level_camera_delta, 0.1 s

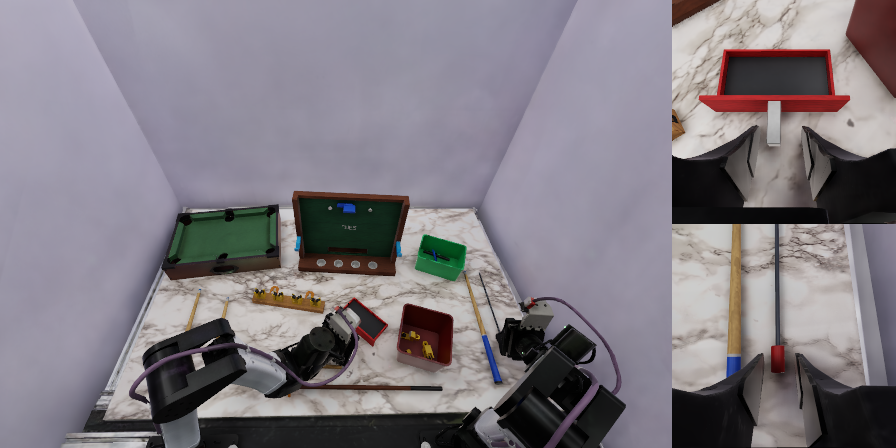R 469 811 348, 4 56 83, 100 0 -5, 34. L 41 814 349, 63 38 68, 73 0 -68, 41. Camera 840, 1 73 68, 100 -1 0

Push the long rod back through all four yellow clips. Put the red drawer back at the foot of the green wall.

R498508496497500501499 L499499504500500500501
